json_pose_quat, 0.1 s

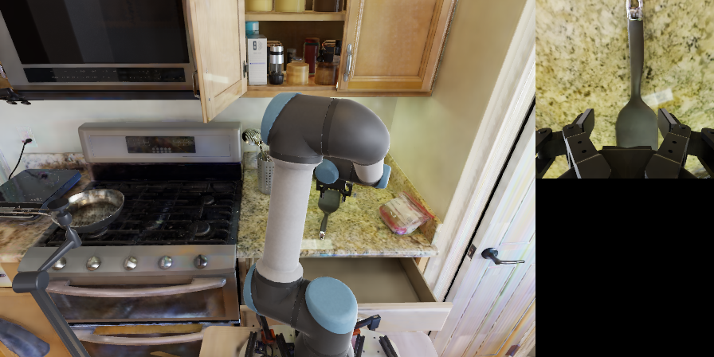R 565 -124 119, 19 -7 -98, 34 94 0, 70. Camera -446 150 820, 86 -1 -52, -1 -100 0
{"arm": {"position": [0.565, -0.124, 0.119], "rotation": [0.101, 0.172, 0.980, -0.018], "gripper": 0.070}}

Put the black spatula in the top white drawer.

{"arm": {"position": [0.566, -0.123, 0.116], "rotation": [0.098, 0.171, 0.980, -0.016]}}
